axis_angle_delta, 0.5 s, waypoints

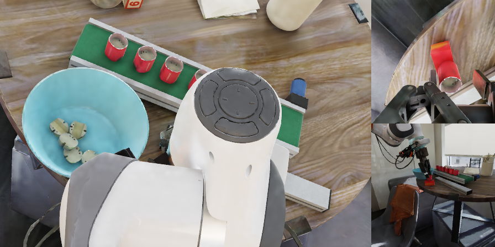R 504 -249 60, 9 -21 -97, 91 40 0, 55. Camera 298 0 711, 40 -34 -85, -14 -94 31

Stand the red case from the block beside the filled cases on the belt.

position: -0.2 -0.9 0.0; rotation: -0.84 -0.17 -0.52 2.1; gripper: 5.4
